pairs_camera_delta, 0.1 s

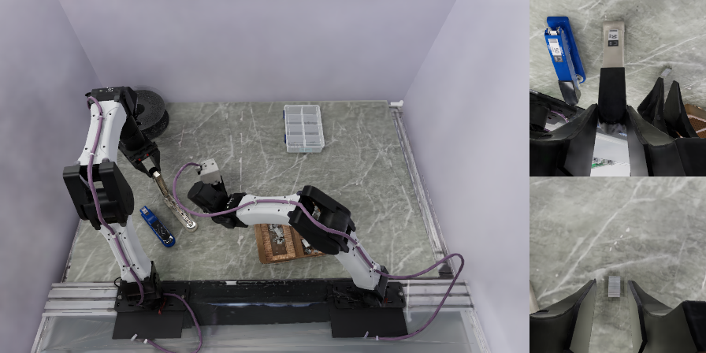R -172 61 1030, -34 -36 87, 92 -32 22, 30. L -329 -20 937, 4 56 82, 74 -57 35, 27. Camera 962, 2 -52 -86

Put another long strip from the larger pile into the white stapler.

R: position x=-1 y=+7 z=+14 rotation rx=-1.0 ry=+2.0 rz=-0.2 grip=-1 | L: position x=-6 y=-3 z=+5 rotation rx=+1.1 ry=-2.0 rz=+0.7 grip=-11
